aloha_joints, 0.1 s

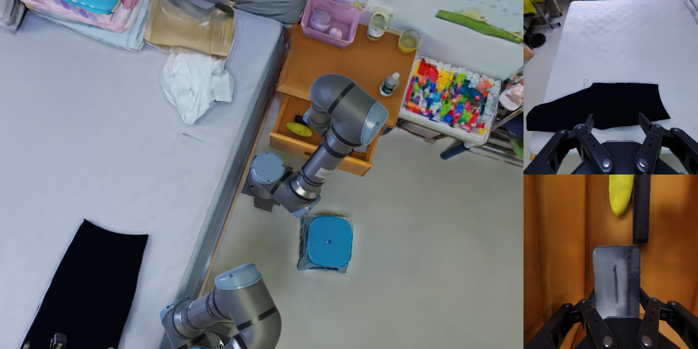R joints -203 -124 -140 -4 91 -119, -270 -648 -136, 1 -4 -100, 9 -100 4, 79. L joints -44 -54 -110 -85 70 42, 382 410 416, 48 0 -88, -1 -100 0, 88. Camera -100 10 1718, 7 -21 -98, -94 -33 0
[-0.768, -0.947, -1.922, -1.480, 1.217, 0.740, 1.00, -3.549, -2.160, -2.441, -0.074, 1.595, -2.072, 0.90]

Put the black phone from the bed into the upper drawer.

[-0.768, -0.947, -1.922, -1.480, 1.217, 0.740, 1.00, -3.546, -2.345, -2.409, 0.081, 1.595, -2.070, 0.43]
